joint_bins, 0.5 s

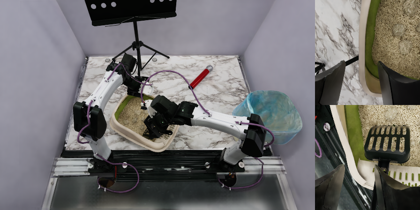R joints 63 90 76 -39 -12 12, 132 64 163, 5 62 -78, 83 -46 -32, 53. L joints -19 102 93 -64 30 93, 364 131 166, 9 -56 -83, -88 35 -33, 56. Camera -161 42 950, 48 0 -88, 0 -100 0

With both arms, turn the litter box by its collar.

133 138 127 139 129 130 162 128 129 128 127 126 129 171
